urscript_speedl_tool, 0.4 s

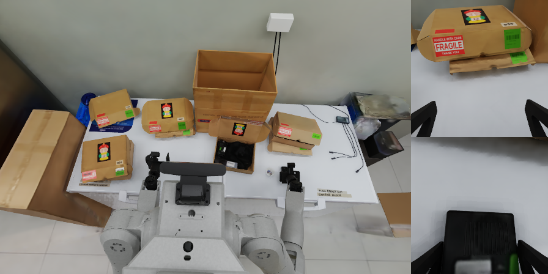R 566 1342 439, 15 72 68, 98 -17 -4, 73. L -246 1173 493, 7 36 93, 100 0 -7, 89. Camera 1364, 2 89 46, 100 -2 0

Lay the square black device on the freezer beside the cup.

speedl(in_tool([0.002, 0.000, -0.001, 0.00, 0.01, 0.01]), a=5) # right
rq_move(0) # right
speedl(in_tool([0.000, 0.000, 0.000, 0.00, 0.00, 0.00]), a=5) # left
rq_move(2) # left
